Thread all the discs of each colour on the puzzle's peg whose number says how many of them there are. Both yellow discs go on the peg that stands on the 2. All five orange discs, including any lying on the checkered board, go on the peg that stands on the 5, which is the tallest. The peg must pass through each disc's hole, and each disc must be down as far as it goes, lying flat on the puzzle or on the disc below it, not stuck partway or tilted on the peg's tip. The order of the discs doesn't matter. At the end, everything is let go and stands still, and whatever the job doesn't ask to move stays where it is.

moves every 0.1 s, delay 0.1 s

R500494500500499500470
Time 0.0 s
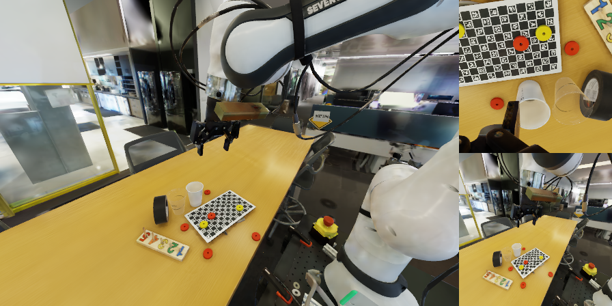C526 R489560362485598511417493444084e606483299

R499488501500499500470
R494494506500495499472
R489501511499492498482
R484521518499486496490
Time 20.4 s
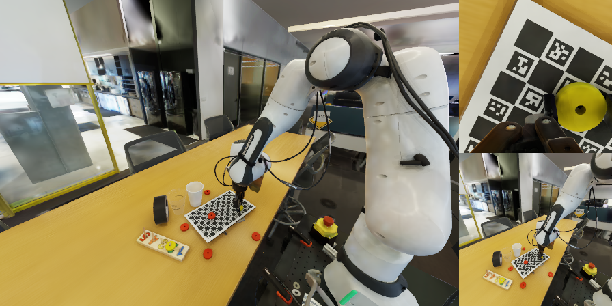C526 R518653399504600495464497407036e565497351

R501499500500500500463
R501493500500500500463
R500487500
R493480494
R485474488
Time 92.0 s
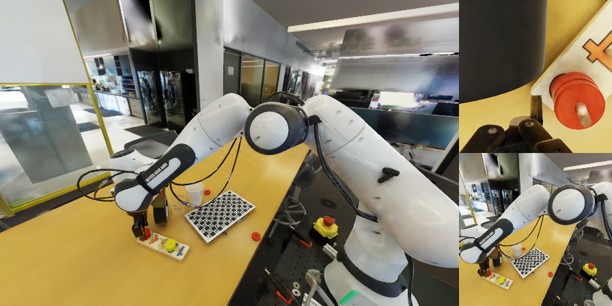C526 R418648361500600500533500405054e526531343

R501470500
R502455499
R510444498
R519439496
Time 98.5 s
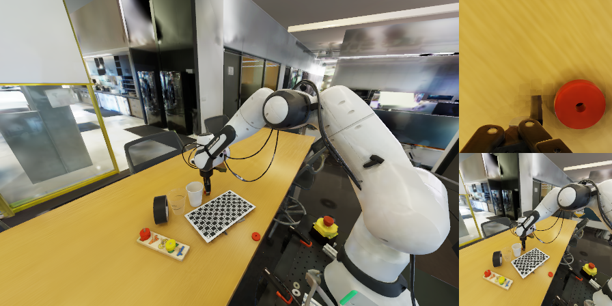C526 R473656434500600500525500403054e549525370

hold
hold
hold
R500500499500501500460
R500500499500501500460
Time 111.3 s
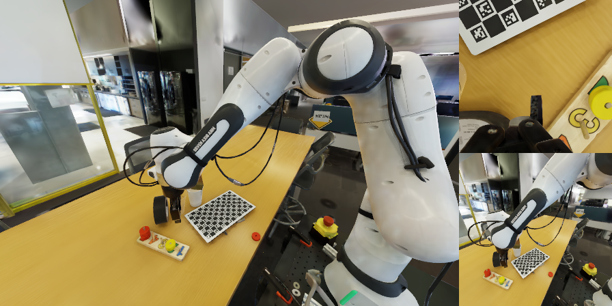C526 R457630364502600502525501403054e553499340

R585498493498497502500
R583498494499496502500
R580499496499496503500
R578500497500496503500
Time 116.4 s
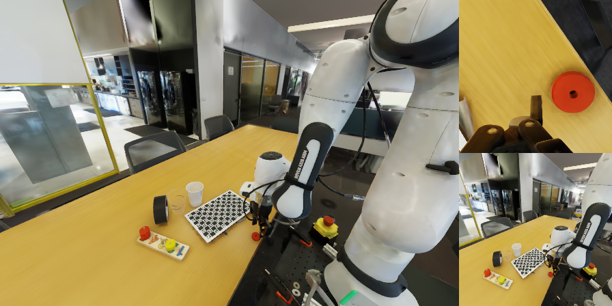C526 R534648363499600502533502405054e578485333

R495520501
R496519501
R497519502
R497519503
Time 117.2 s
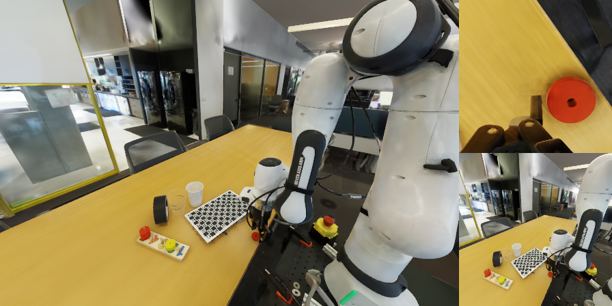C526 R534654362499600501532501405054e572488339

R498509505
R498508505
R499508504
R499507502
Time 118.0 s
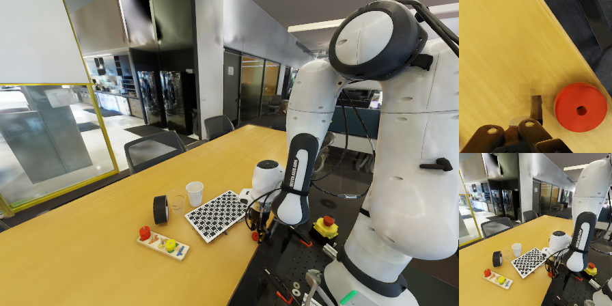C526 R533657363500600500532500405054e569491341

R500498500
R500498500
R500498500
R500498500
R500498500
R500498500
R500498500
R500498500
R500498500
R501498500
R501498499
R501498499
R502499499
R502499498
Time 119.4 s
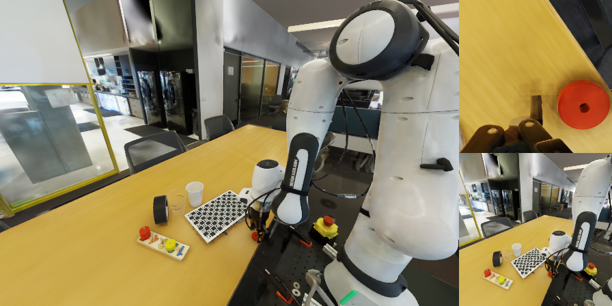C526 R533656364499600501532501405054e569490341

R502500498
R502500499
hold
hold
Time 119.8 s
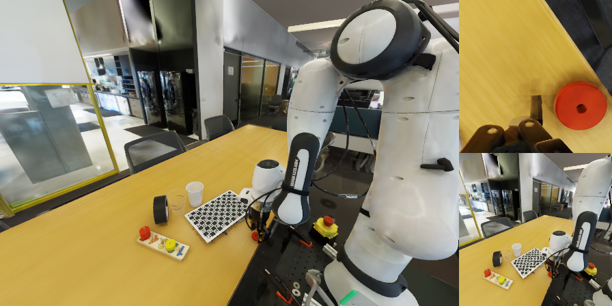C526 R533656363499600500532501405054e569490341

hold
hold
R500500500500500499460
R500500500500500499460
R500500500500500499460
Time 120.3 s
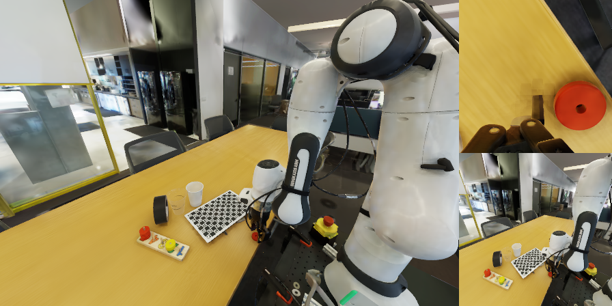C526 R533656363499600500532501405048e569490341

R500500500500500499460
R500500500500500500464
R499500500500500500464
R499494500500500500464
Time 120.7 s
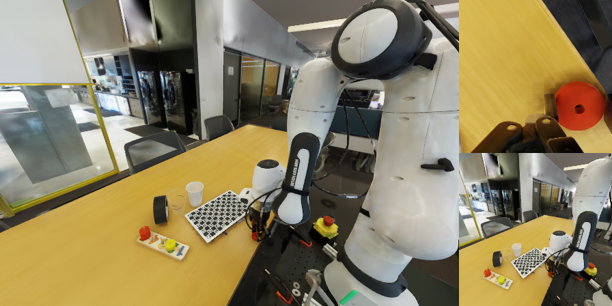C526 R533656363500600500532500405036e569490341

R499487500
R492475500
R487465501
R470460502
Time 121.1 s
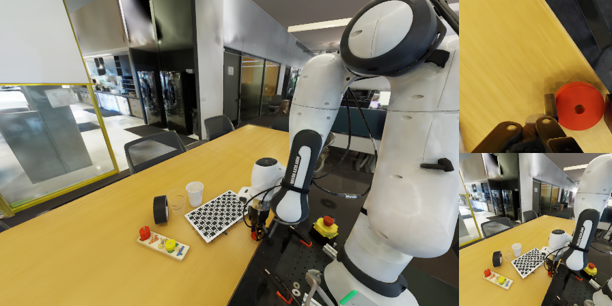C526 R532653363500600500532500405036e572488338

R456458502
R439462500
R428468499
R421476497
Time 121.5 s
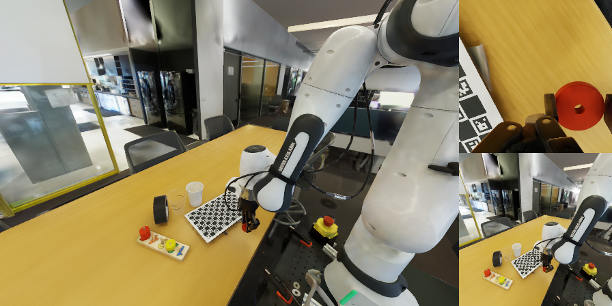C526 R519641363501600502532502405036e578484328

R416482495
R413489494497500501490
R411495494496500500490
R410501494496500500490
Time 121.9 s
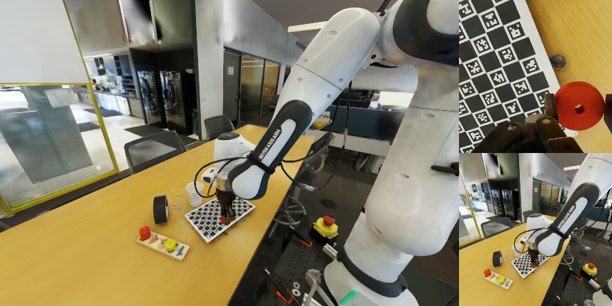C526 R497631363500600504533504406036e575485328

R408505494495501500490
R407508494495501500490
R406510495495500499490
R406511495496500499490
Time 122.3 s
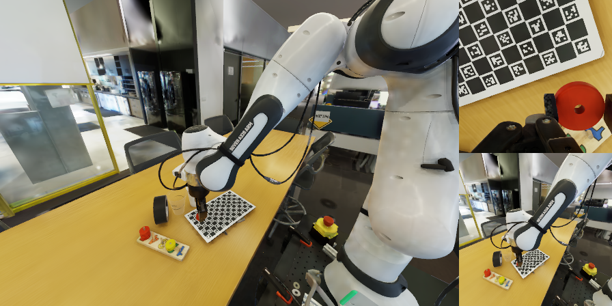C526 R473626362499600504533504406036e565490334

R405513496496500499490
R405515497496501499490
R405518498496501499490
R410521499496501500490
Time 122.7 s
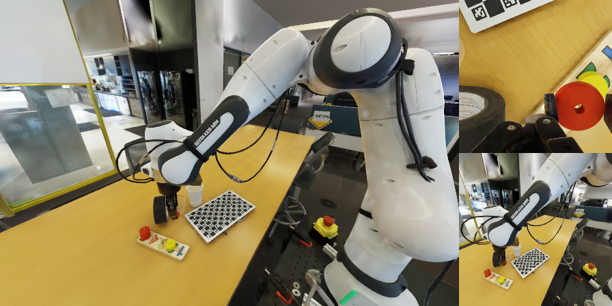C526 R449623361500600503533503406036e552499340

R414524499497500500490
R429530500497500499490
R442535500497500499490
R461541500497501499490
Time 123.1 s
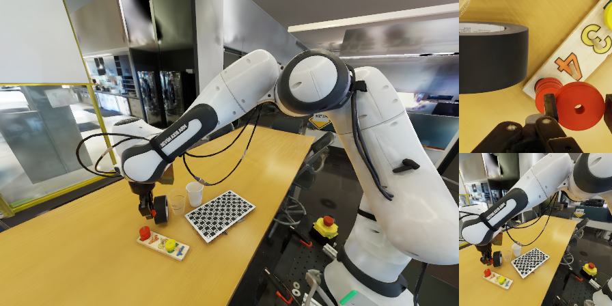C526 R428623360499600503533503406036e539512343

R475545501
R486543501
R491539501
R492534500
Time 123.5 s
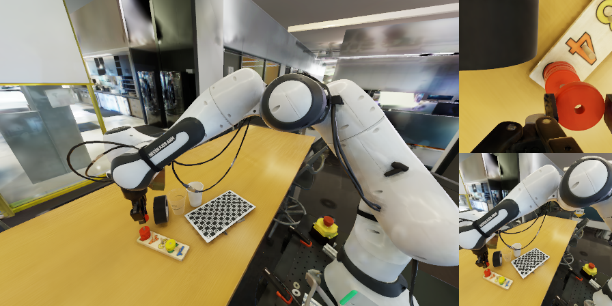C526 R422630361500600502532502405036e533520344

R493530499
R493526498
R493524498
R493522498
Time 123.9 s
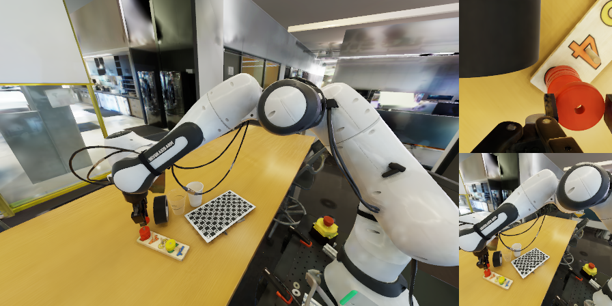C526 R421633361501600501532501405036e531522344

R493521498
R494521498
R494522498
R494520498
R495515499
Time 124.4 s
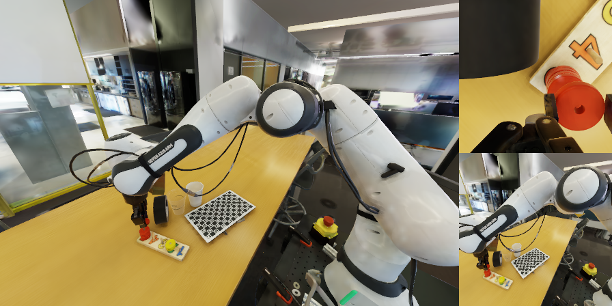C526 R421635361501600501532501405036e531524344

R496507499
R497500500
R499495500
R501495500
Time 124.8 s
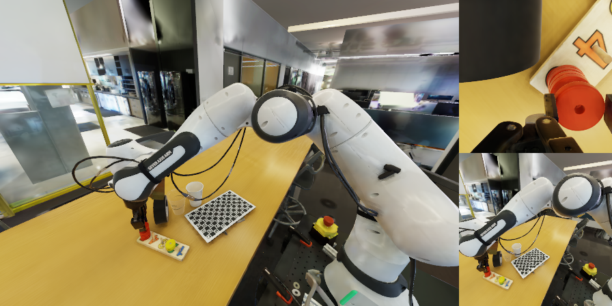C526 R419639361500600500532500405036e529527345

R503496499
R504498499
R504498499
R504498499
R504498499
R504498499
R504498499
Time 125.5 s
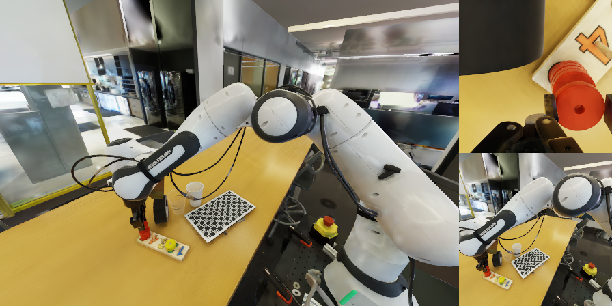C526 R419639361500600501532501405036e529527345

R504498499
R504499499
R504499499
R503499499
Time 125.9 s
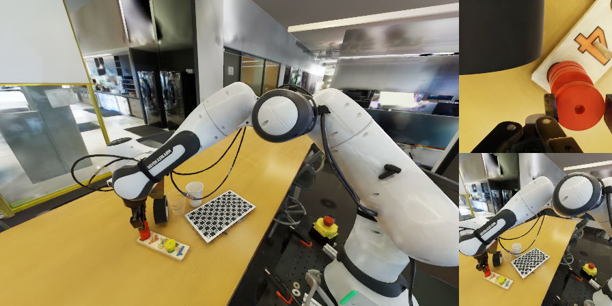C526 R419638361500600500532501405036e529526344

R502500500
hold
hold
hold
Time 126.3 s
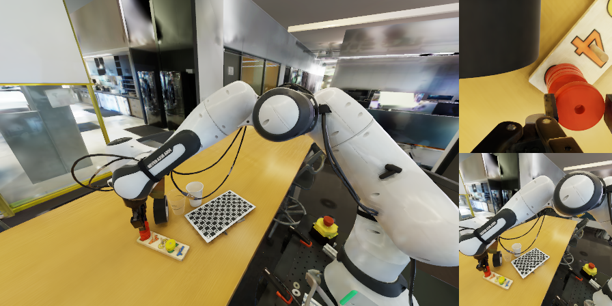C526 R420638361500600500532500405036e529526344

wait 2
R498503500
R497505501
R496507501
R496507501
R495507500
R495506500
R495506499
R495506499
R495506499
R495506499
R494505500
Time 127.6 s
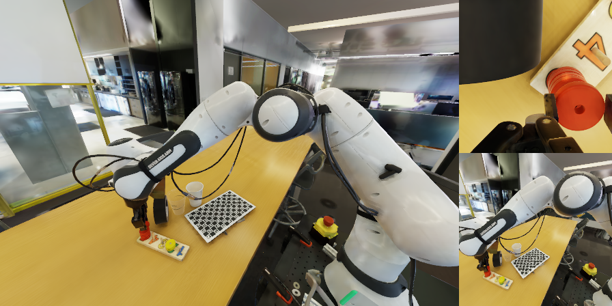C526 R420639361501600500532500405036e529526345

R494503500
R494501500
R496500500
R497499500
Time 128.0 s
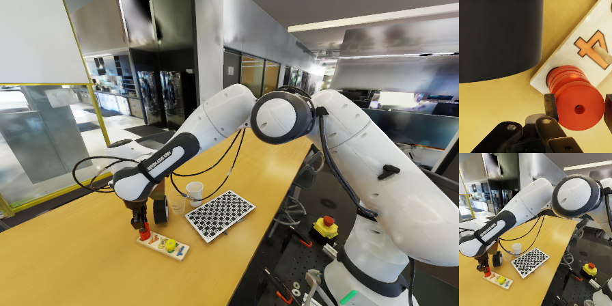C526 R419640361501600500532500405036e529527345

hold
hold
hold
hold
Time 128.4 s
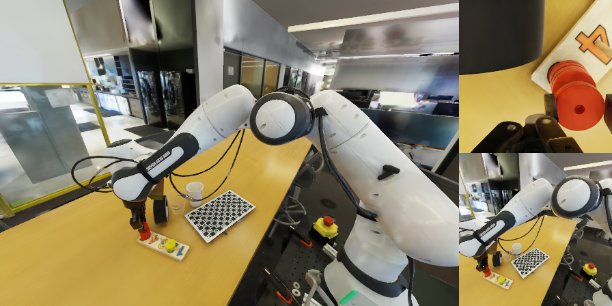C526 R418640361500600500532500405036e528528344

hold
hold
R502500501
hold
hold
hold
hold
hold
hold
R502500501
R502500501
R502500501
R502500501
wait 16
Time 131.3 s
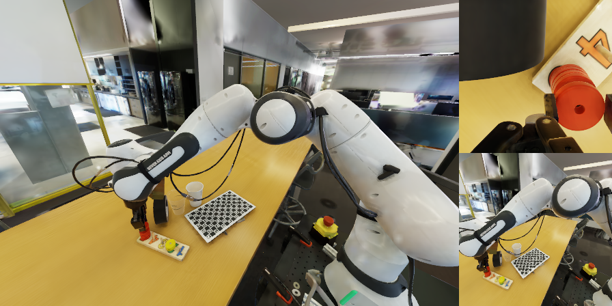C526 R419640361500600500532500405036e529528345

hold
hold
R499501499
R498501499
R498501499
R498501499
R498501499
R498501499
R498501499
R498501499
R498501499
R498501500
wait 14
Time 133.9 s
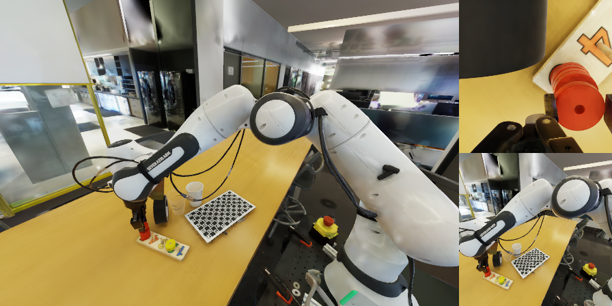C526 R419640361500600500532500405036e528528345

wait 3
R501501500
R502502500
R502503500
R501503500
R501504500
R501505500
R501508499
R502511499
R501512499
R502512499
R502512499
R502512499
R502512499
R502512499
R502512499
R502512499
R502512499
R501502500
R500493500
R502493499
R505494499
R507495498
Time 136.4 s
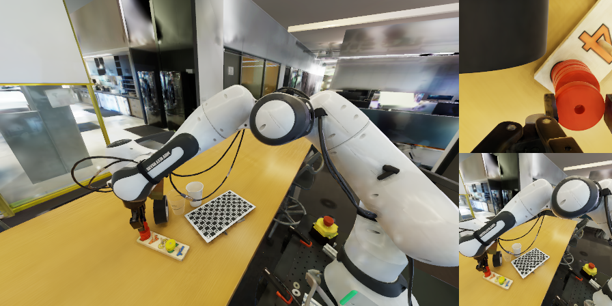C526 R418640361500600501532501405036e528528345

R507495498
R507495498
R507495498
R507495498
R507495498
R507495498
R507496498
R506496499
R505498499
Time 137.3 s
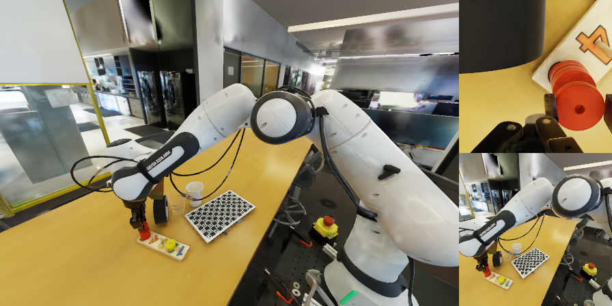C526 R419639361500600501532501405036e529527344

R503499500
hold
hold
R498501499
